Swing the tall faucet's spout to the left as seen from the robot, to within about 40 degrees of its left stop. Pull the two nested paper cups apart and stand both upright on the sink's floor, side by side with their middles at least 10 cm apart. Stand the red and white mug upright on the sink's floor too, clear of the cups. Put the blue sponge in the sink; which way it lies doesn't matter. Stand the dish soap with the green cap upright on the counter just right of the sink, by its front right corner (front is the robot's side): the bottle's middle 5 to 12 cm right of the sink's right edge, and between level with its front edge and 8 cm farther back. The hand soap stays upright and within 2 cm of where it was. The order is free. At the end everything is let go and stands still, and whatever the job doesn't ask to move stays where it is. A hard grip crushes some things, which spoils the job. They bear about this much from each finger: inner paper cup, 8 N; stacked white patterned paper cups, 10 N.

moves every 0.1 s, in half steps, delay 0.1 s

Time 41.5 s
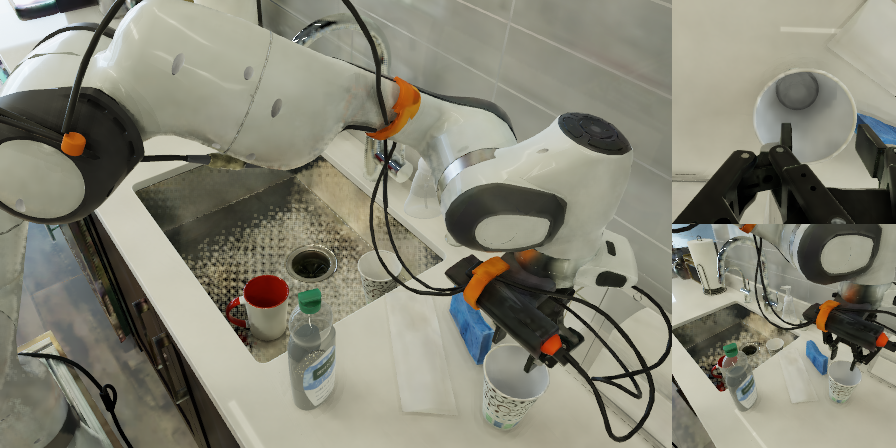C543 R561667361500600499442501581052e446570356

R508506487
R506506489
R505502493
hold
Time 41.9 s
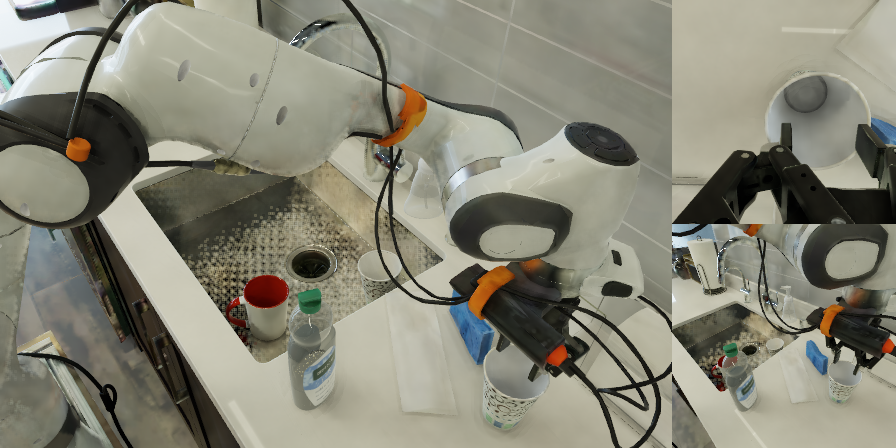C543 R562668359500600499442501581052e447570356

hold
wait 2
R502516500502500500500
R500532500
R502550500
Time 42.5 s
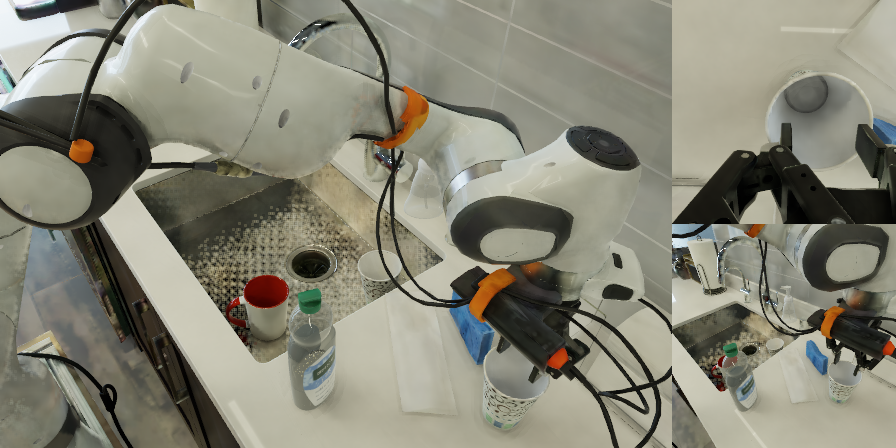C543 R563670359500600500442500581052e447571356

R500556500
R500544502
R500532500
R500518500
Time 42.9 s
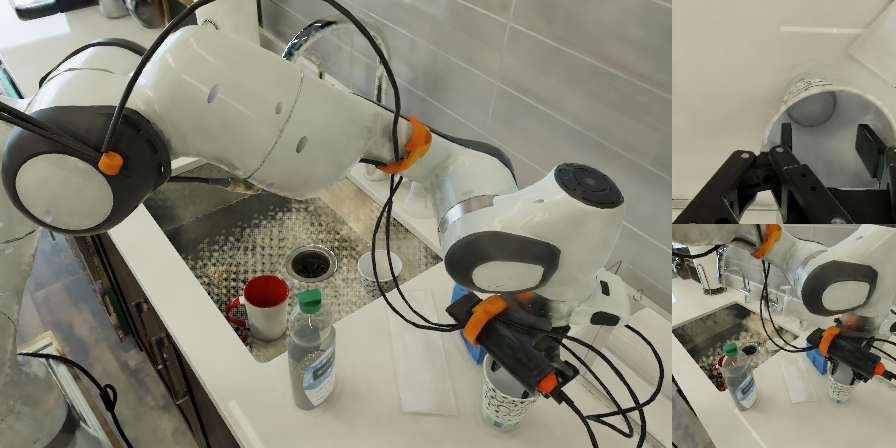C543 R563680359500600500442500581052e450573356

R500516500
R500514500
R500512500
R498494500
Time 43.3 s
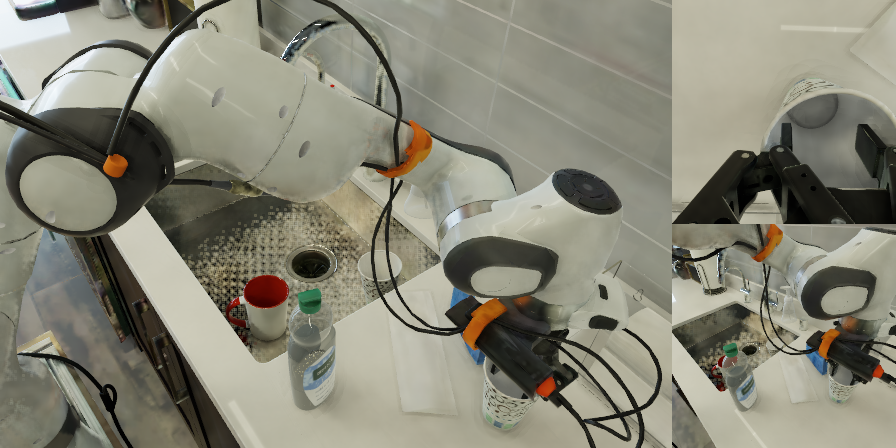C543 R563682359500600500442500581052e450574356

R498478498
R498450498
R498432498
R498458498
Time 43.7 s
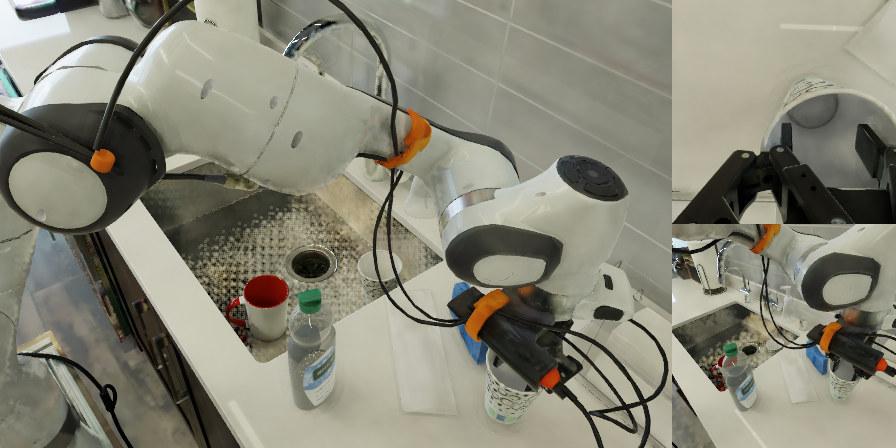C543 R563675359500600501441500581052e449572356

R498492498
R500510498
hold
hold
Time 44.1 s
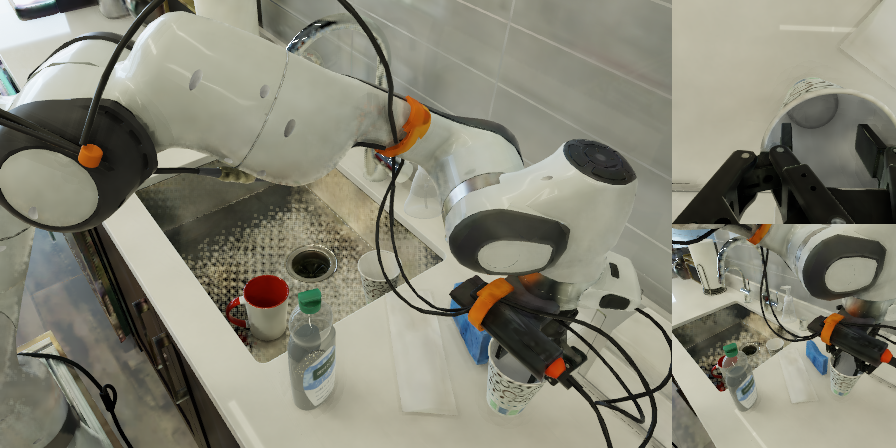C543 R563672359500600501441500581052e448571356

hold
hold
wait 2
R484484513
R465468524
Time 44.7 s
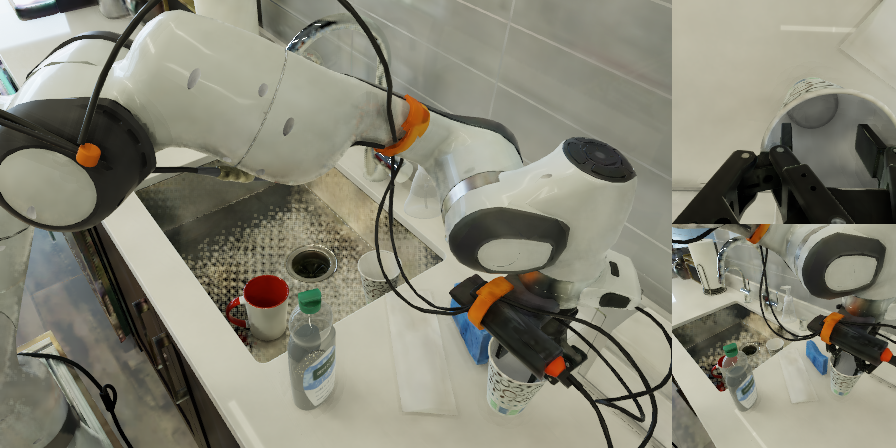C543 R562672359500600500442500581052e447571356

R447470533
R442486532
R444504529
R444504531
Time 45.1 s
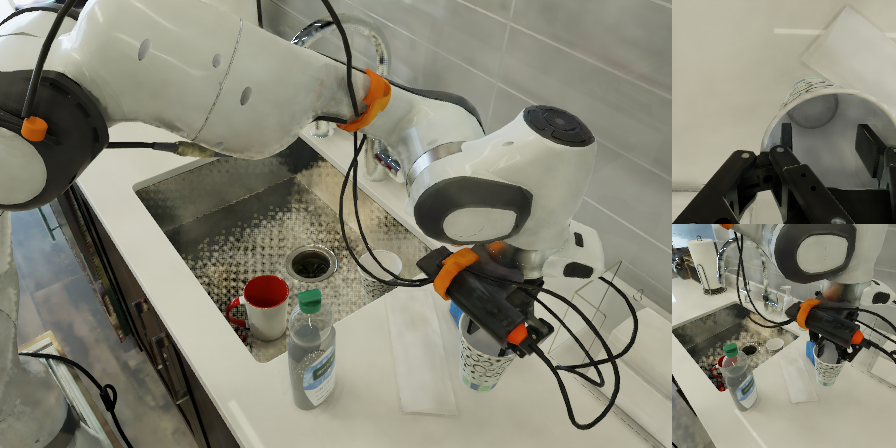C543 R552667366500600500441500581052e438565355

R445502533
R447504535
R450506539
R452506542
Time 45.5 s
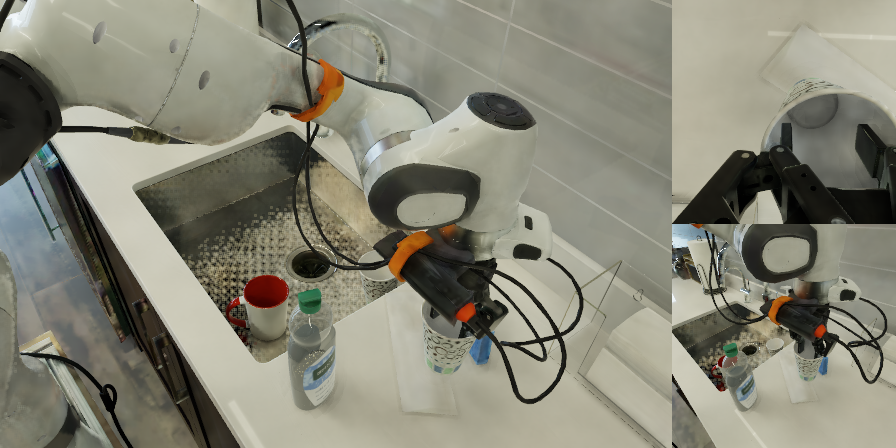C543 R540667374500600500441500581052e429560355

R455504546
R457504546
R457504548
R459504549
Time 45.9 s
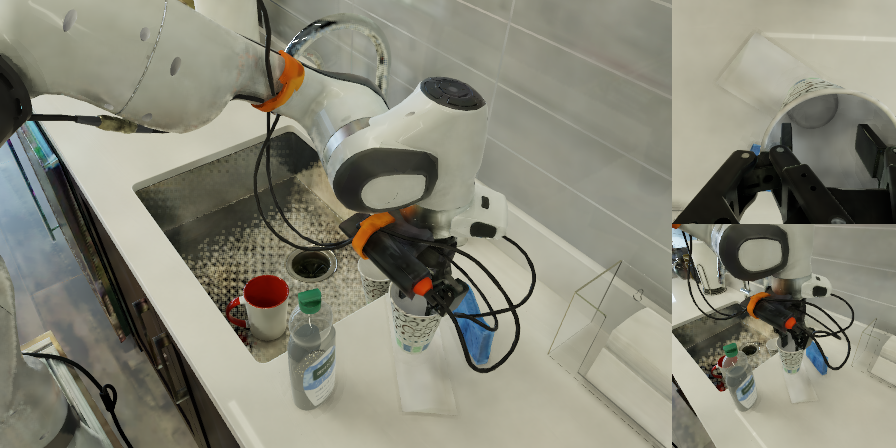C543 R530668384500600500441500581052e423558355

R462504551
R464504551
R464506551
R464508552
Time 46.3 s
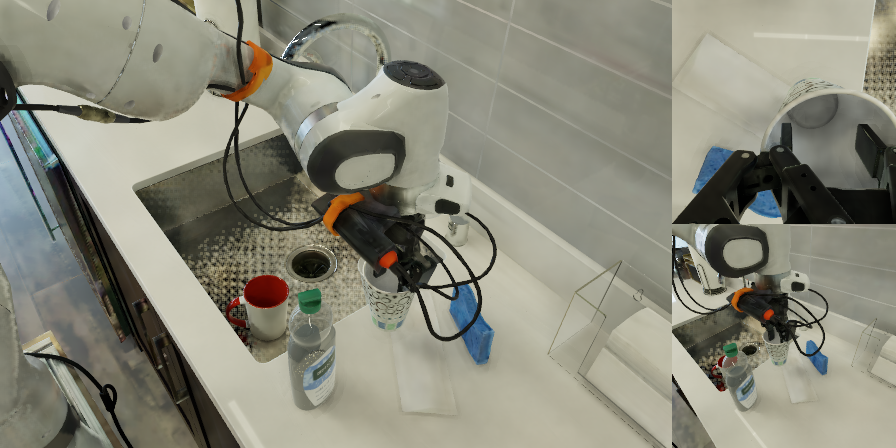C543 R521669395500600500441500581052e419556355

R464512552
R466514552
R466516550
R468518552
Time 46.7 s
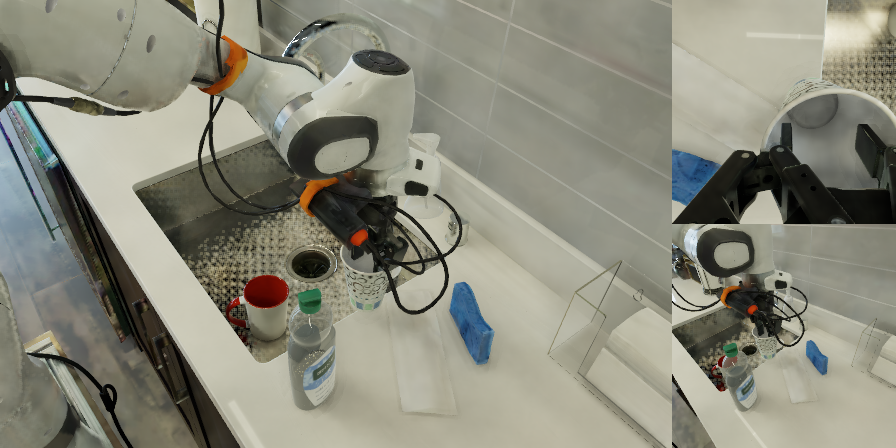C543 R513672406500600500441500581052e417556357

R468522550
R470526550
R473536547
R477542544
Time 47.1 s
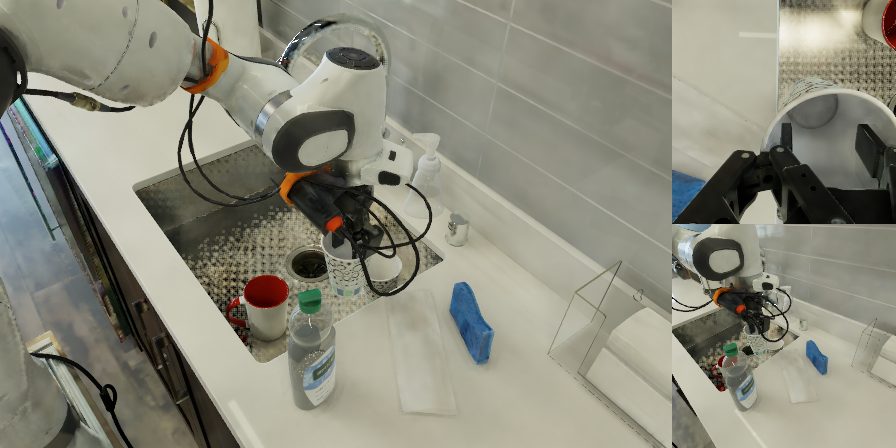C543 R506676417500600500441500581052e417556359

R483552535
R487556531
R490560524
R491562520
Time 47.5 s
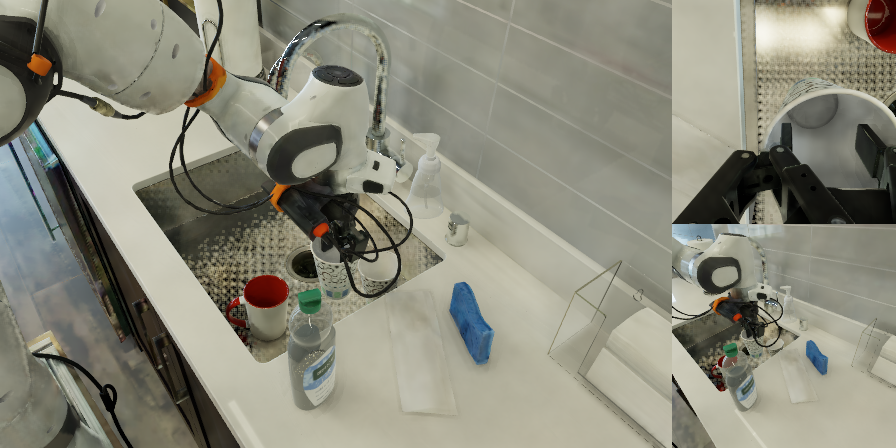C543 R501687424500600500441500581052e421559364

R494566515
R498566512
R500566510
R499566508
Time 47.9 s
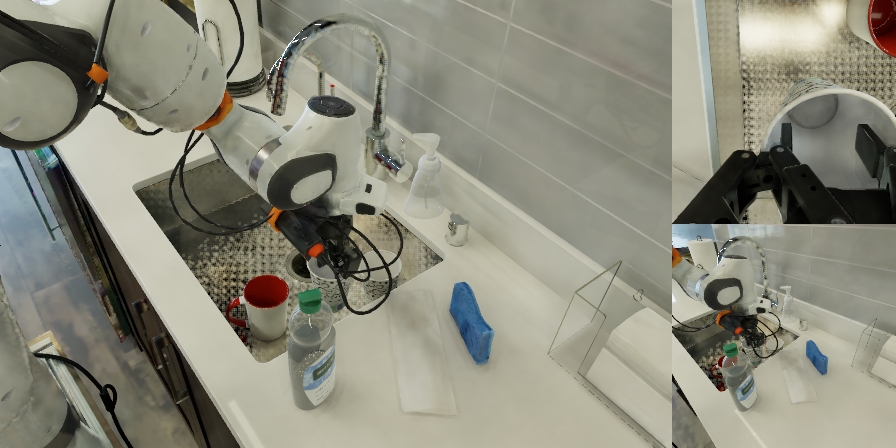C543 R500701427500600500441500581052e428562369

R501562506
R501552504
R503540504
R505530503
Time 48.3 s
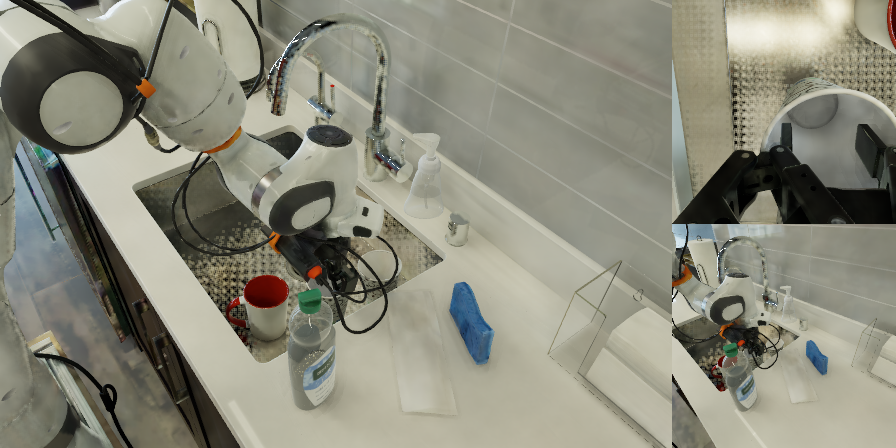C543 R499713428500600500441500581052e434567374

R505526503
R504522501
R504518501
R504516501
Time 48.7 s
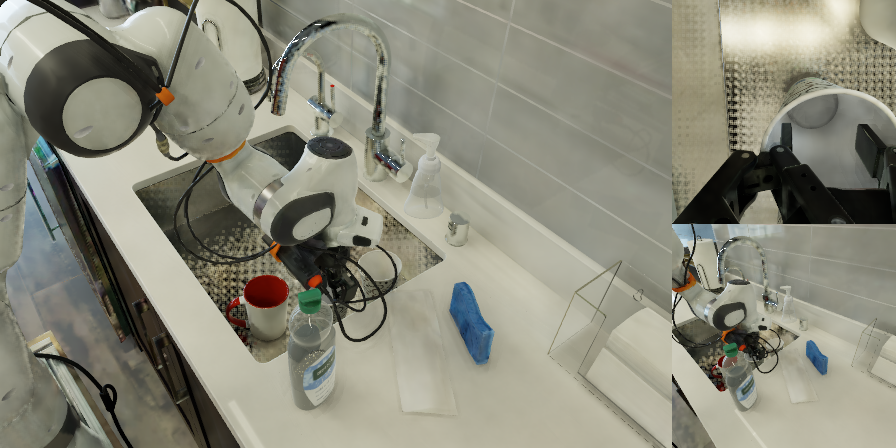C543 R499718428500600500441500581052e436570376

R504514501
R504516499
R504516499
R504512501
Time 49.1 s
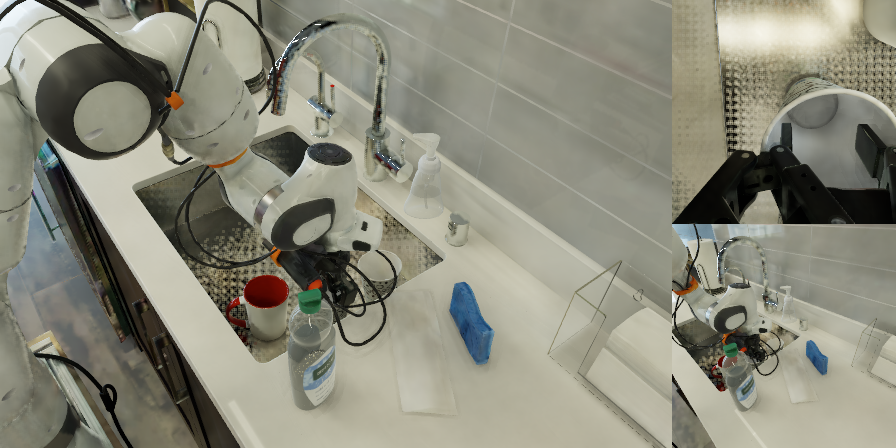C543 R499721428500600500441500581052e438571377

R504504501
R504500501
R502500500500500500491
R502500500500500500491
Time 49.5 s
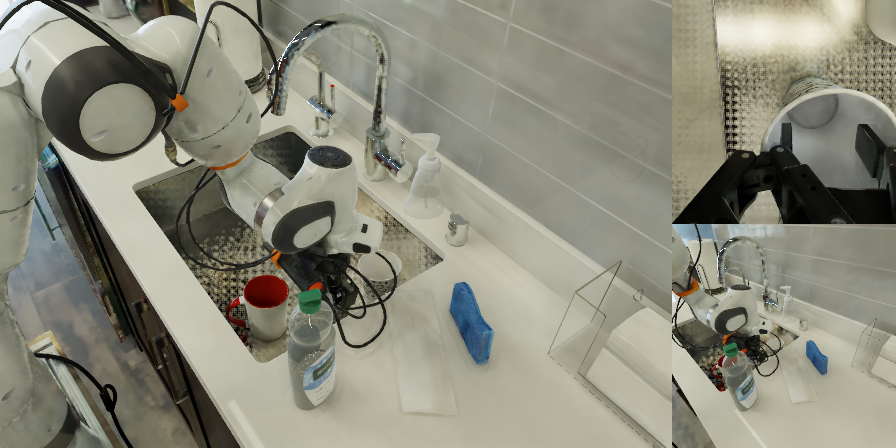C543 R499722428500600500441500581051e438572378

R502500500500500500493
hold
hold
hold
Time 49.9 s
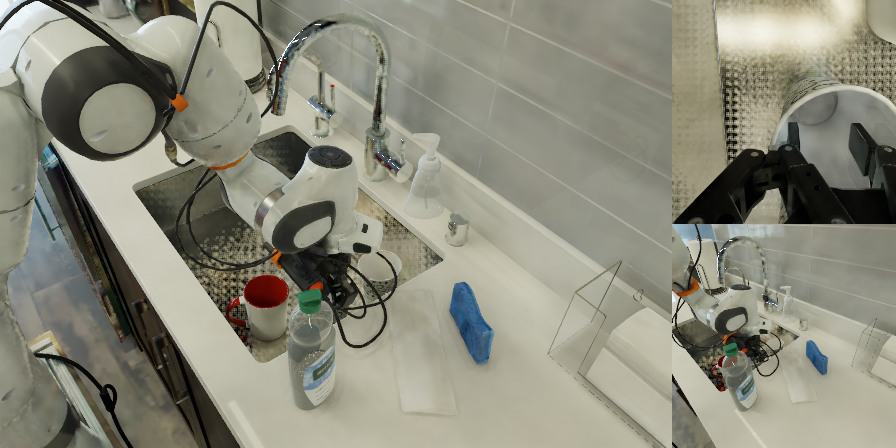C543 R499722428500600500441500581042e438571377

hold
R502470500
R500440500
R517408491500488502508
R531402481500474502508
R554418471500468502506
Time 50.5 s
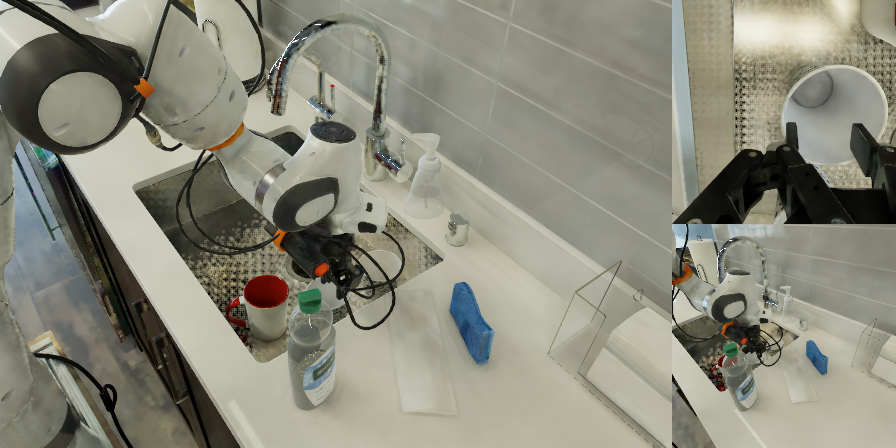C543 R502708427500600500436500577048e433566373

R558432470500464502500
R559444474500462500500
R557446475500464500500
R553448475500464502500
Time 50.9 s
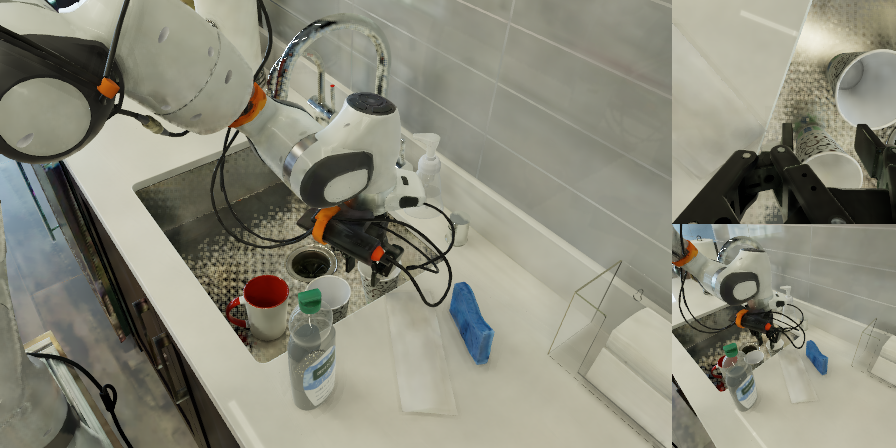C543 R516692420500600500415500553051e432563367

R553448475500464502500
R555450475500464502500
R553452475500462502500
R552454473500464500500
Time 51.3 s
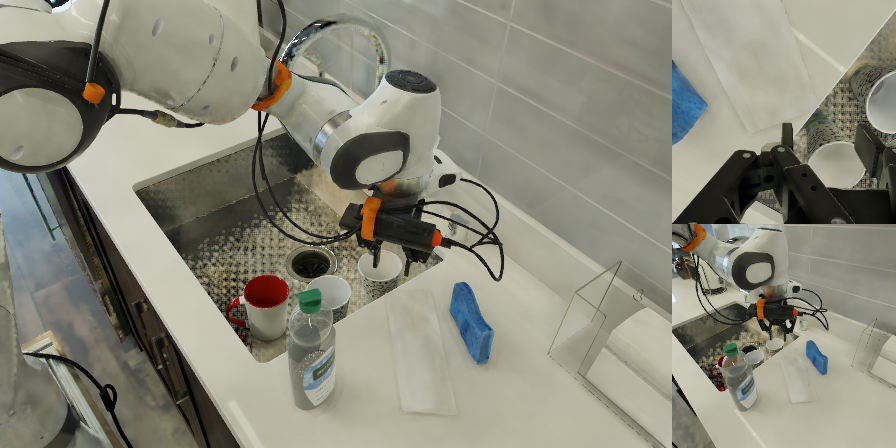C543 R527683415500600500405500531051e433563364

R550454470500466500500
R547466466500470500500
R551476463500472502500
R554490461500474502500
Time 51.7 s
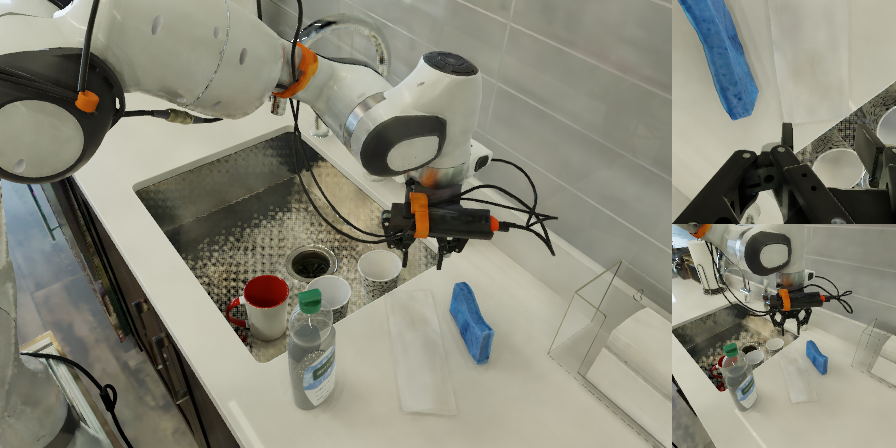C543 R539673407500600500400500503051e436565362

R554492461500476502500
R531496479500486500500
R525500482500490500500
R527502481500488500500
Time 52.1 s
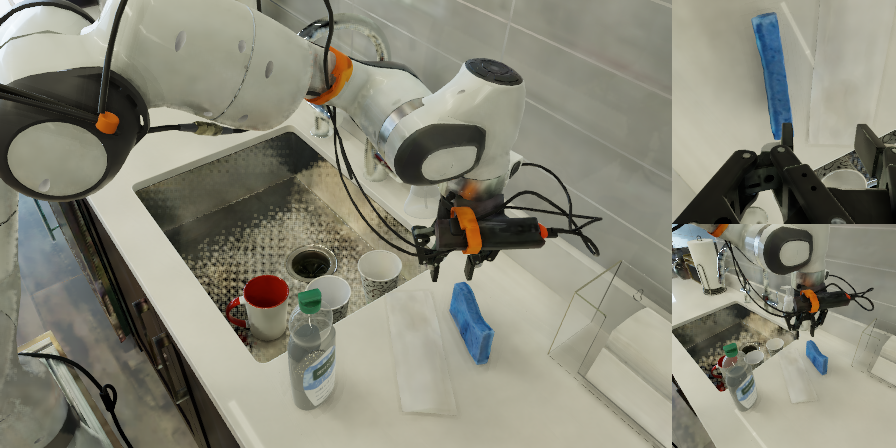C543 R546672401499600500400499491051e441567361

R536502474500488500500
R522502484500494500500
R511506494
R511510494
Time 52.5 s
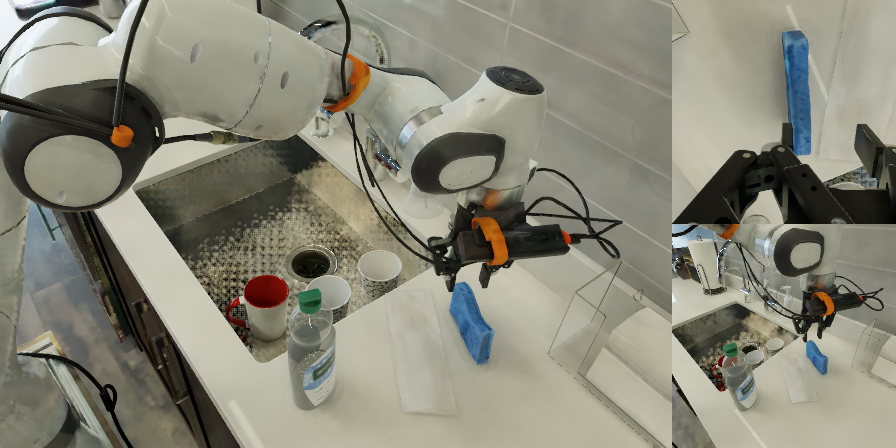C543 R552673397499600500401499485051e444570361

R516512489
R517510491
R511506494
R511506494
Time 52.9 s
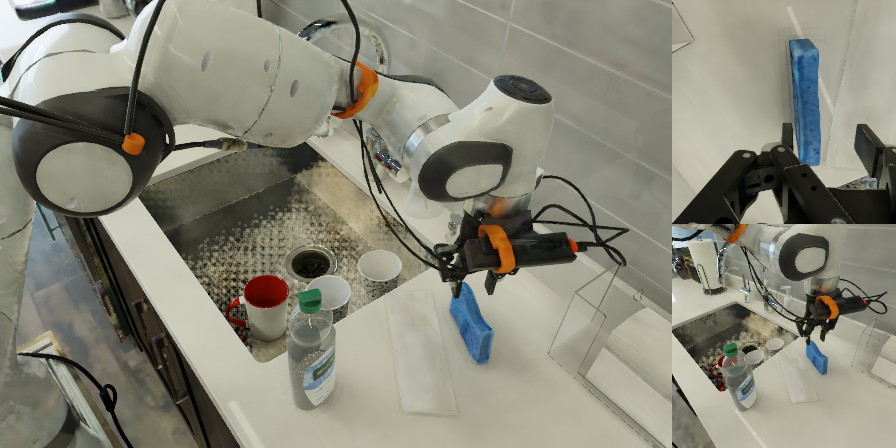C543 R554675395499600500401499486051e446571361

R511508492500498500500
R511508492
R508504497
hold
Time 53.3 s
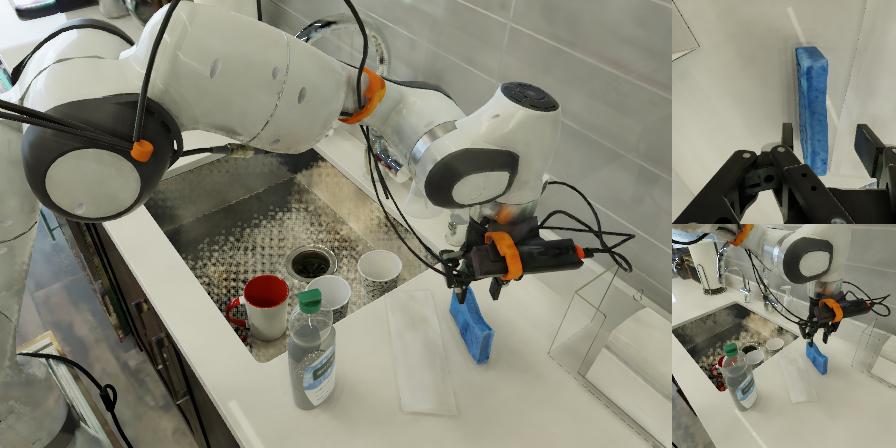C543 R556677394499600500401499485051e448572360

hold
hold
hold
R500524502500488500500
R498550502502478500500
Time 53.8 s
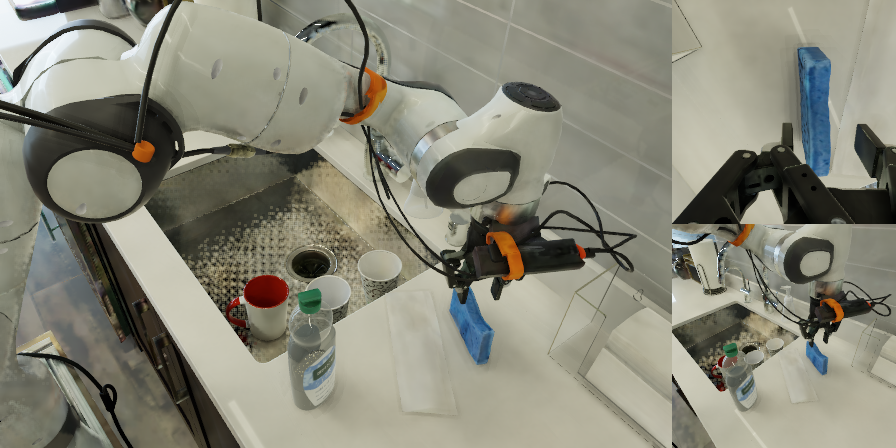C543 R556677394499600500402499483051e448573361

R501560504502486498500
R502550502
R501526504
R500520502
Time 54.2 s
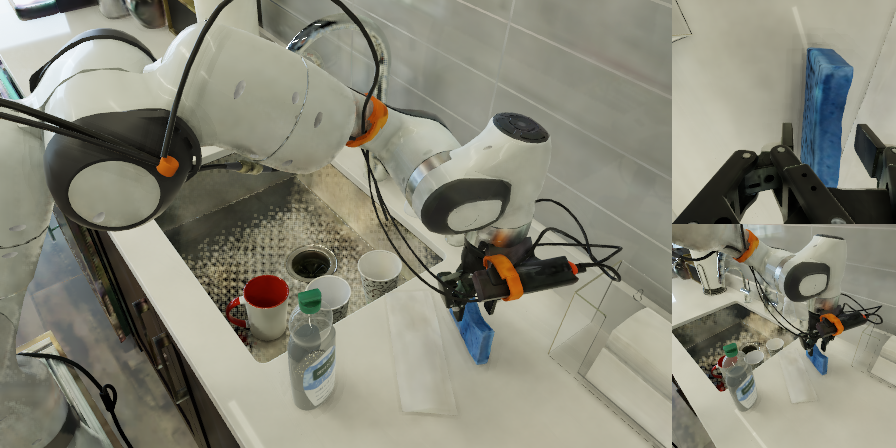C543 R556688394500600500403500475051e451575361

R502510498500500500460
R500502498500500500460
R502498500500500500460
R500498500500500500463
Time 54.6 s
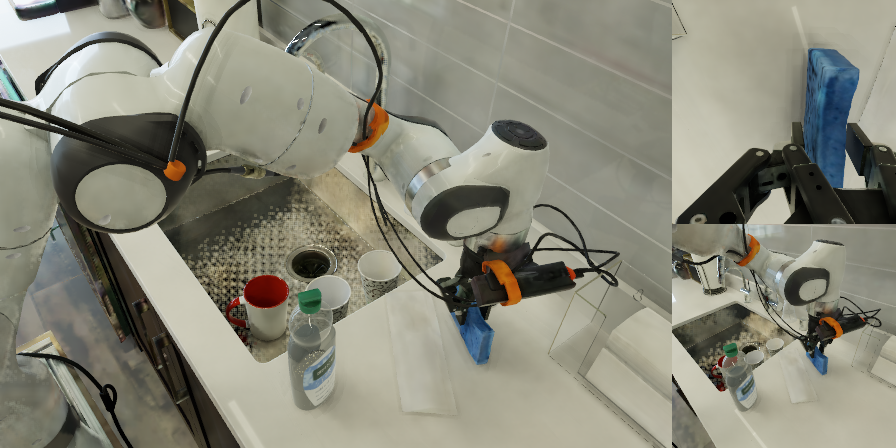C543 R556690394500600500403500475032e452576361

R500500500500500500473
R500500500500500500483
R500500500500500500490
R500500500500500500490
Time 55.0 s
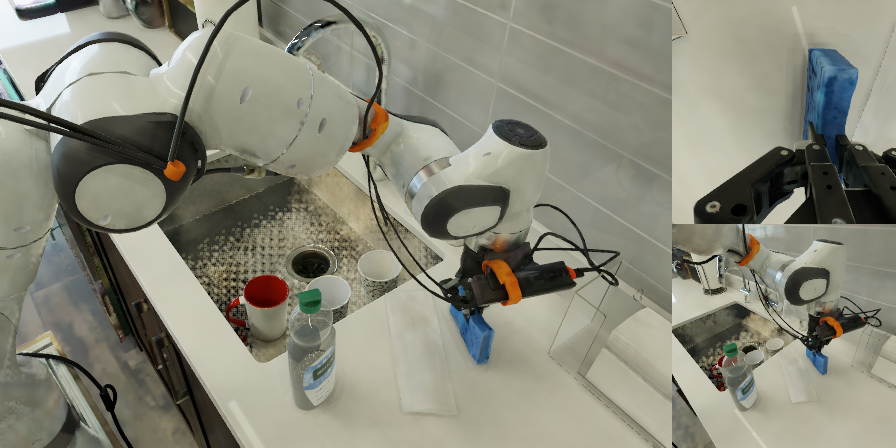C543 R556690394500600500403500475011e452576361

R500500500500500500490
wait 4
R500486500
R500472500
R498450500
R498440498
R498462500
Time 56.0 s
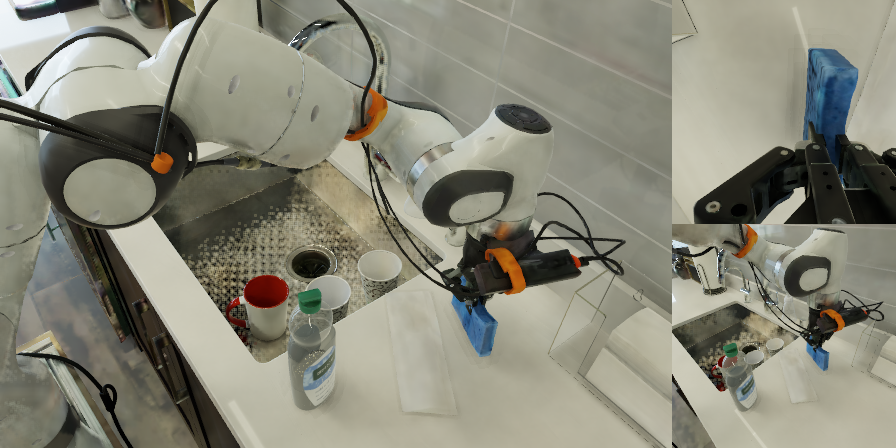C543 R556682394500600500403500475011e450574361

R498490500
R500508502
R502504500
hold
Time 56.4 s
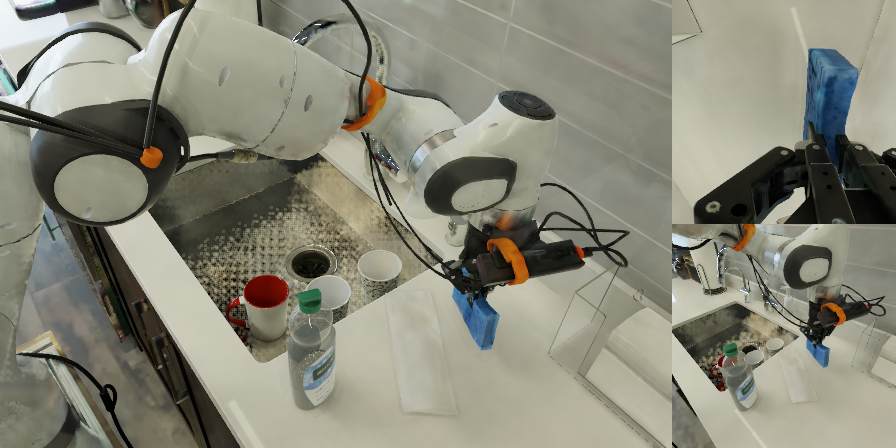C543 R556680394499600500403499475011e449573360

hold
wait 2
R482484511500498500490
R463468524500494500490
R445470533500492500490
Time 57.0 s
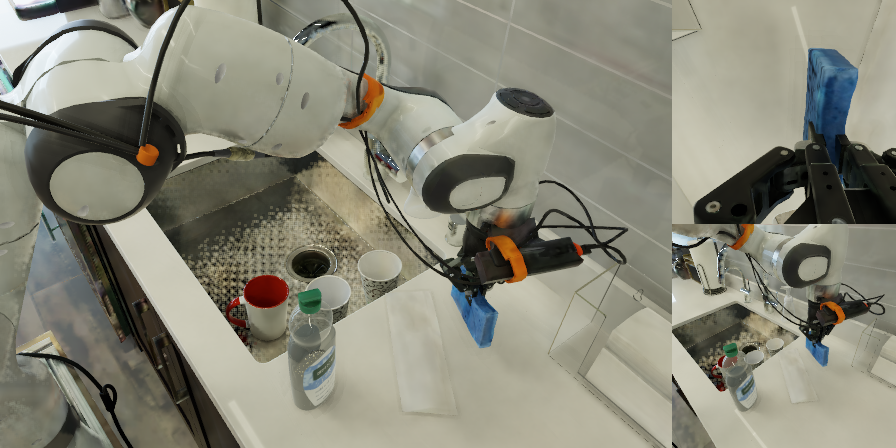C543 R553676397500600500404500472011e446571360

R440484530500494500490
R442504528500494500490
R444504531500492498490
R442506532500492498490
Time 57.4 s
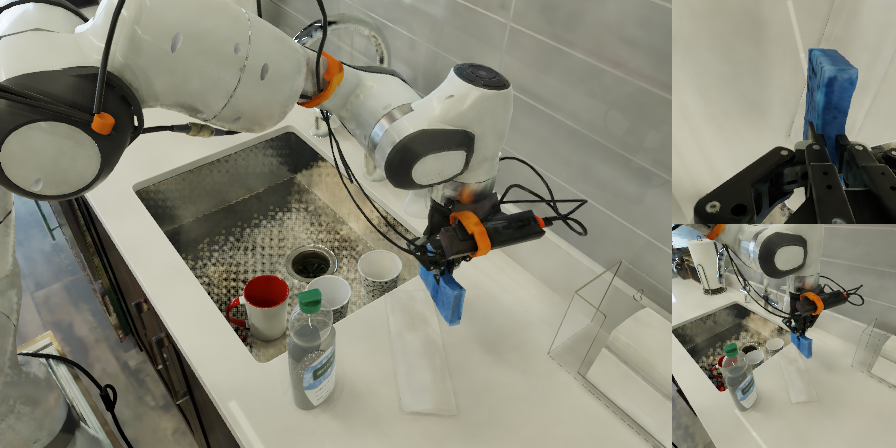C543 R542675403499600500405499468011e439566360

R442508528500492498490
R441512526500490500490
R443512525500490500490
R444512527500490500490
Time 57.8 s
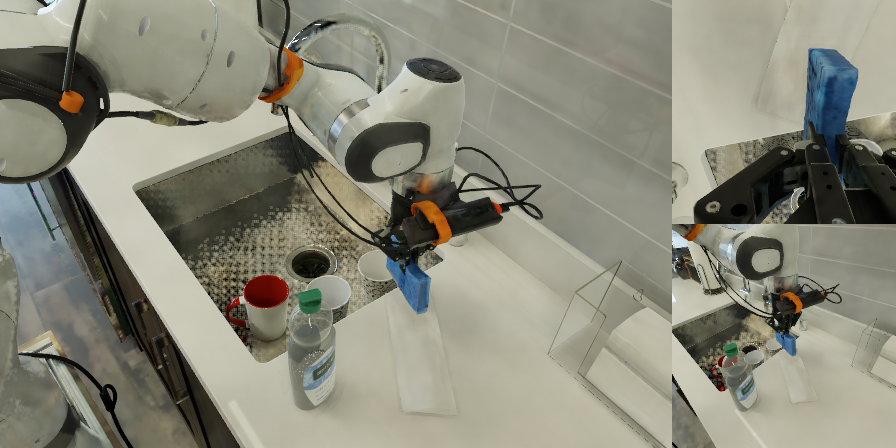C543 R529676409499600500408499461011e432562361

R442512528500490498490
R440514528500490498490
R442514528500490498490
R443514525500490500490
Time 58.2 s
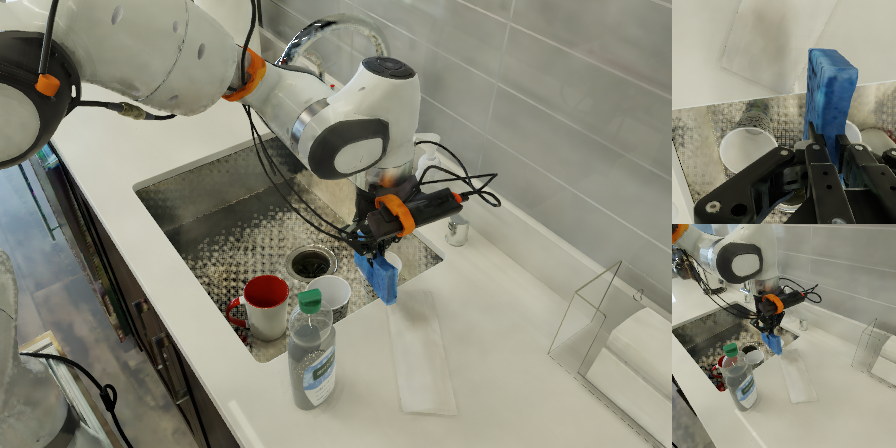C543 R516679416500600500412500453011e425559361

R443514525500488500490
R442516528502488500490
R442516528502490500490
R444514527500490500490
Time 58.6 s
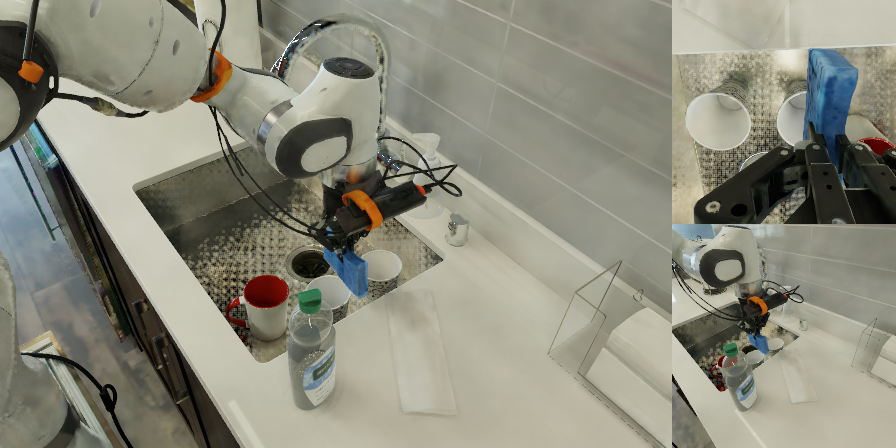C543 R504682421499600500416500446011e420558361

R444514527500488498490
R444514529500488498490
R442518528500488500490
R446516529500490500490
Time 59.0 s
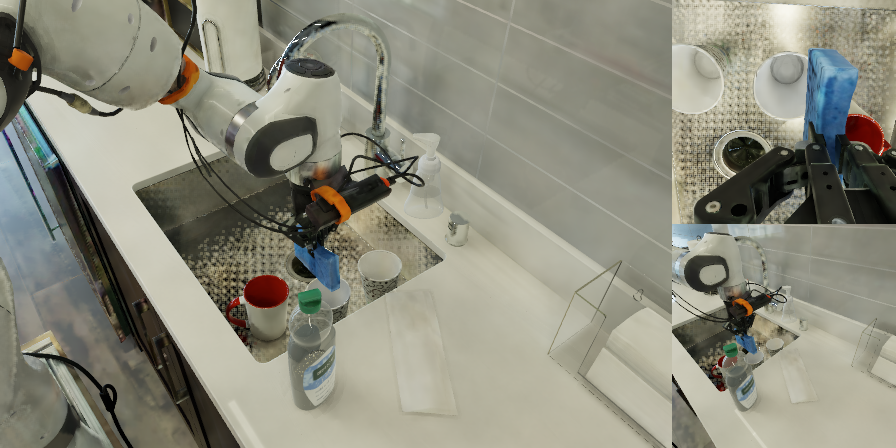C543 R491686428500600500422500438011e416557361

R446518531502490500490
R444518531502488498490
R445520533500488500490
R449520535500490500490
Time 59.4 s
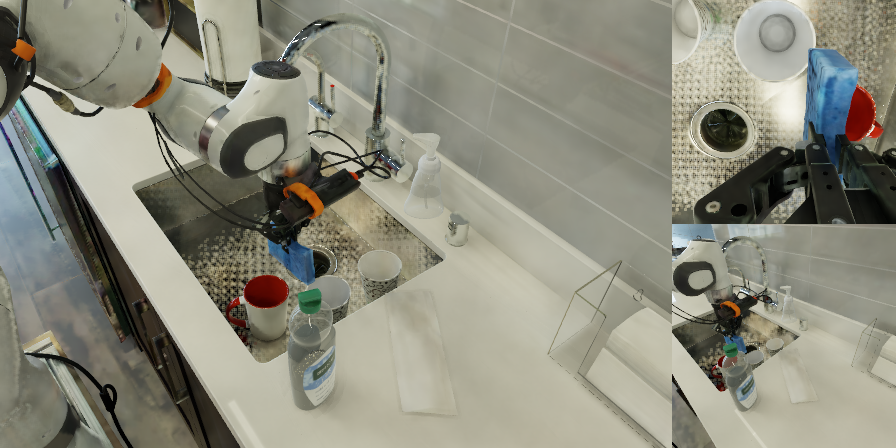C543 R479690434500600500427500431011e414556363

R453522536500490500490
R456528540500490498490
R456528542500490498490
R467532546500490500490
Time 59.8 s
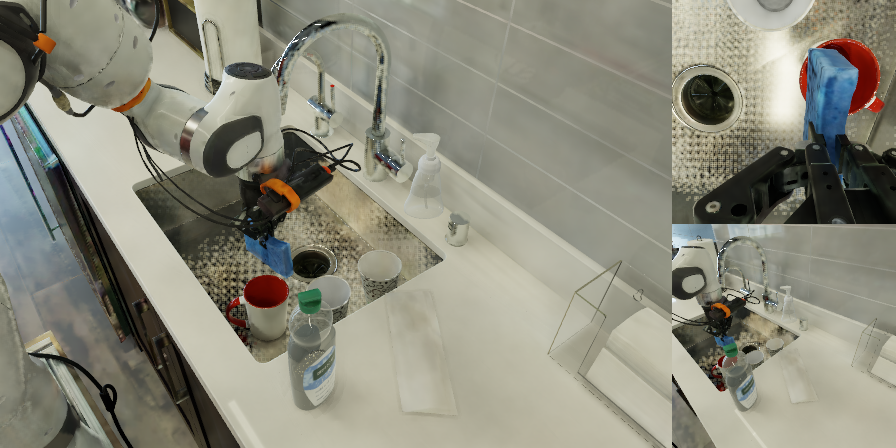C543 R468694442500600500433500425011e415557366

R476534549500490500490
R486542551500490500490
R490546550500490498490
R497552543500490498490
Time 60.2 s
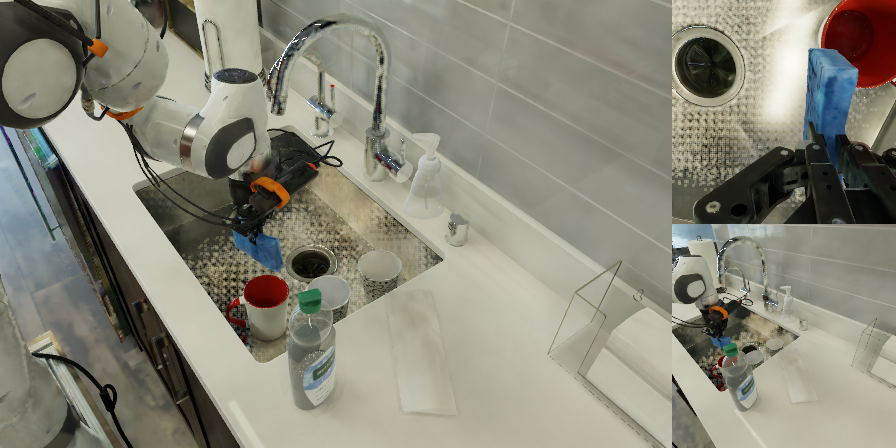C543 R462702452499600500440500420011e421561373

R500558536500492500490
R500564526500492500490
R504564522500492498490
R503560516500494498490
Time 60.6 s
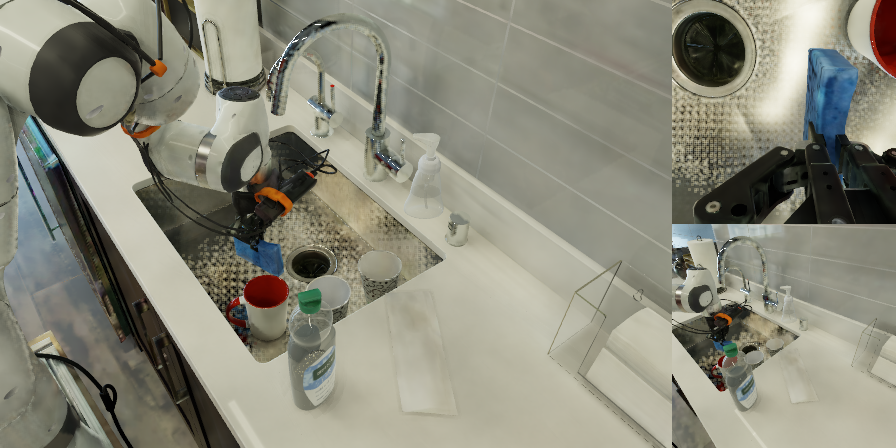C543 R461715458499600500445500416011e429568381

R502552512500496500490
R503542506500496500490
R503520504
R503516504
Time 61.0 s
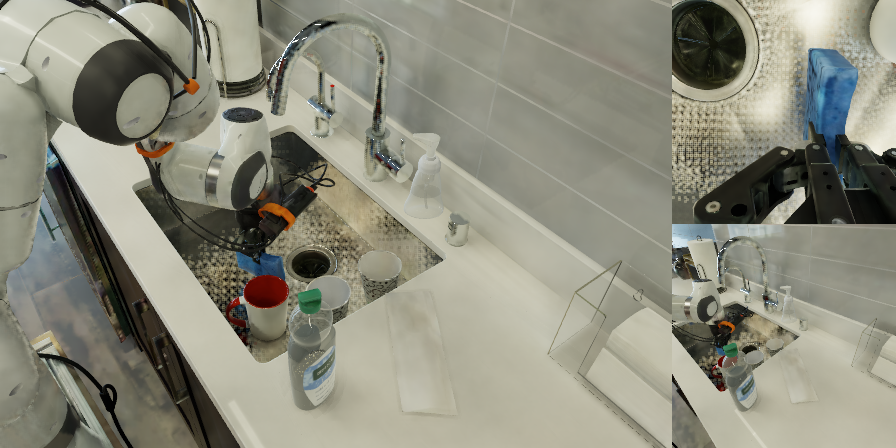C543 R461725460499600500448499414011e435574386

R505518503500498498490
R503526504
R503522504
R503514504
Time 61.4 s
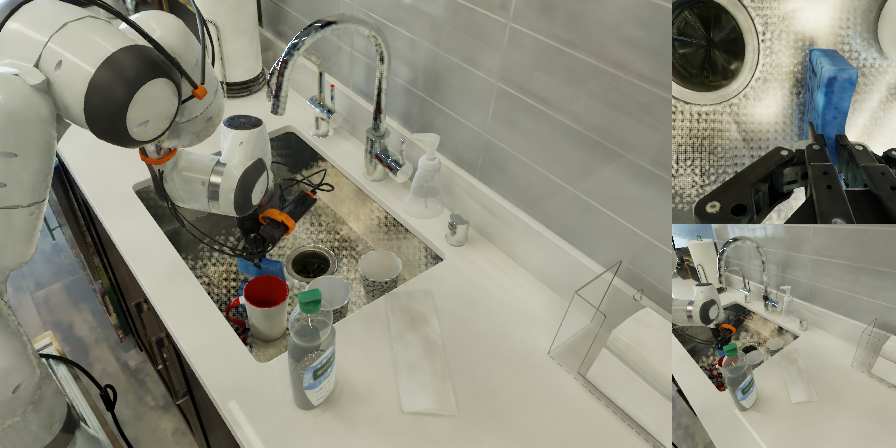C543 R461728460499600500449499414011e436576388

R502512502
R502516502
R502518502
R503512504
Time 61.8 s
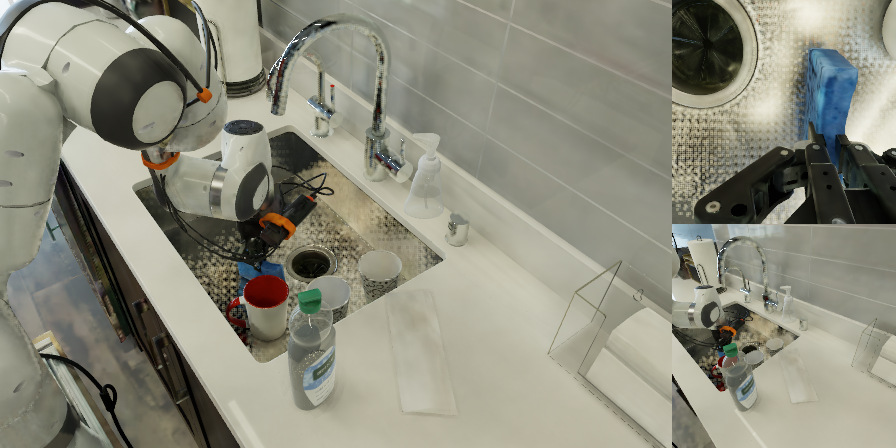C543 R461731460499600500449499414011e437578390

R503506504
hold
R502502500500498500534
R500500502500498500534
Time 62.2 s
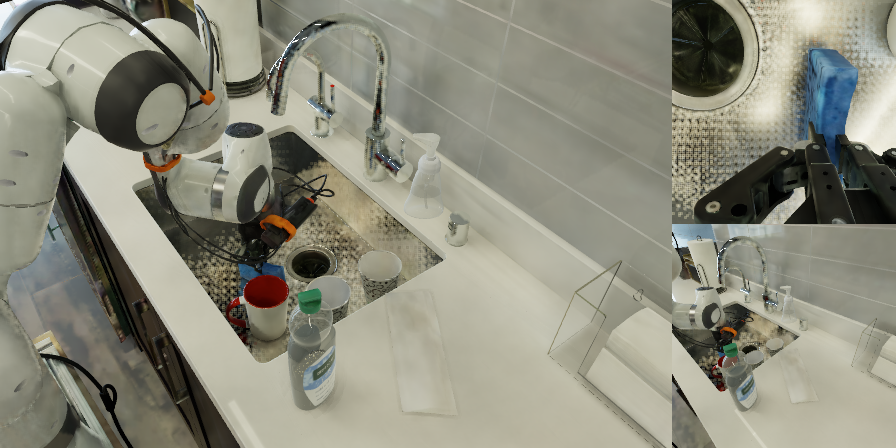C543 R462732460499600500449500414011e437578390

R500500502500500500532
R500500502500500500522
R500502500500500500513
hold
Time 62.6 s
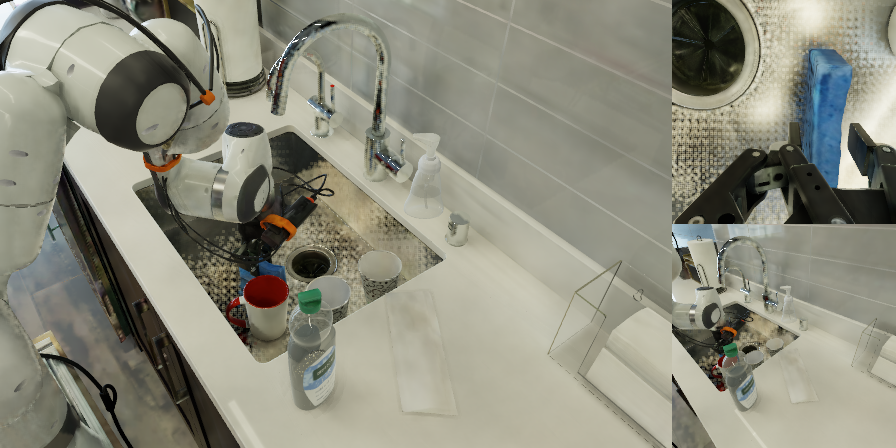C543 R462732460499600500450500414042e437578390

hold
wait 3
R500468500
R500438500
R497410496506512499520
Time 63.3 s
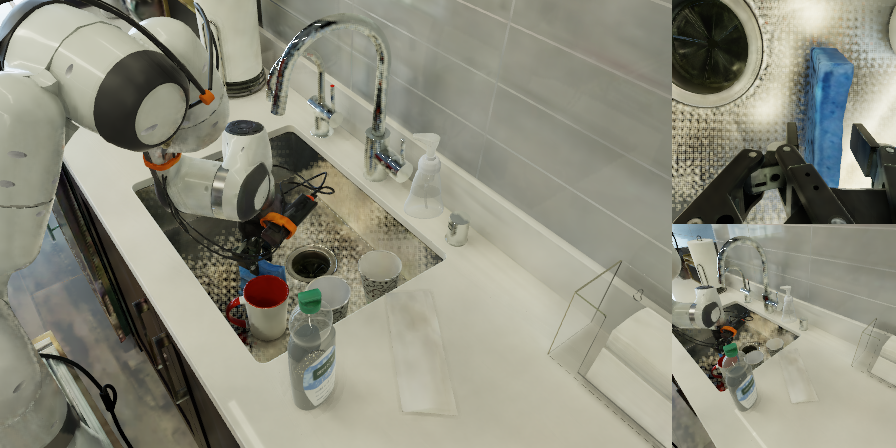C543 R462729461500600501449500414044e436577388

R493408497512526500520
R489420498516532501517
R490426500518532501507
R488434500518532501500
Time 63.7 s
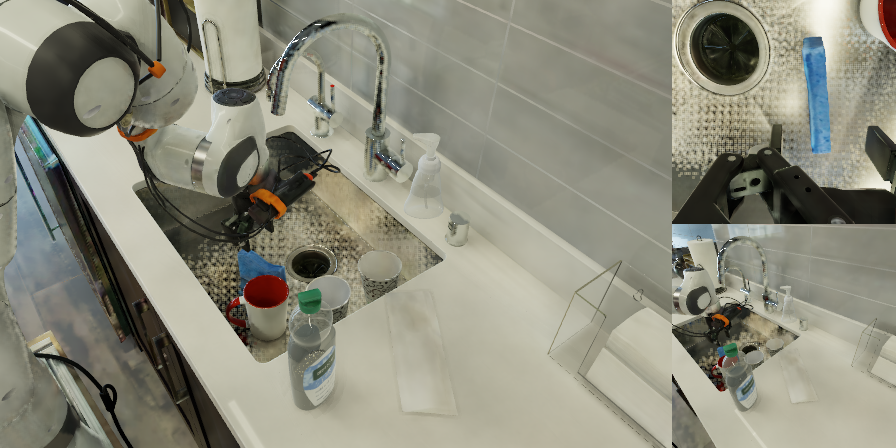C543 R462710461501600510434508426065e427566378

R488438498518532501500
R490440502518532501500
R490440502518534501500
R492444501516534501500
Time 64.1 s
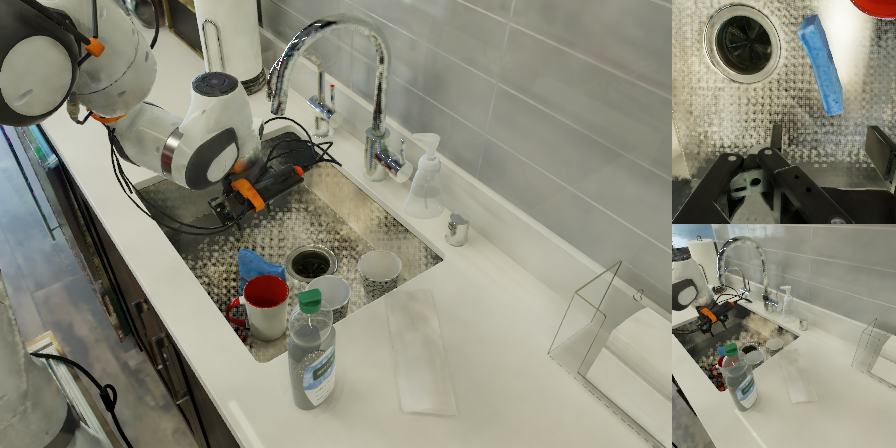C543 R460697462505597523417517446065e417559370

R494444501516532501500
R496446503518532501500
R496448503518532499500
R496448503518534499500
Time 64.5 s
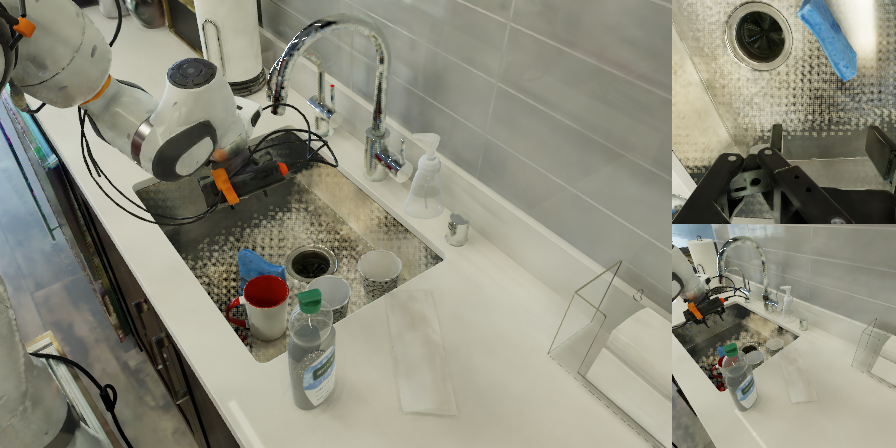C543 R460685463511594533407521471065e406555364

R499448504518534501500
R501448504518532501500
R501450504516532499500
R503450504516534499500
